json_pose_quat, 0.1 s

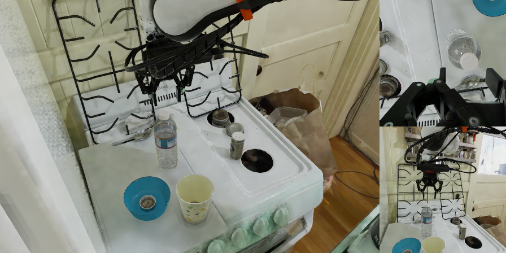R 536 251 248, 1 0 -100, 33 94 0, 55. Camera 31 548 681, 60 -44 -67, -59 -81 0
{"arm": {"position": [0.536, 0.251, 0.248], "rotation": [0.006, 0.167, 0.986, -0.001], "gripper": 0.055}}

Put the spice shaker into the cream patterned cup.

{"arm": {"position": [0.516, 0.206, 0.247], "rotation": [0.001, 0.189, 0.982, -0.001]}}
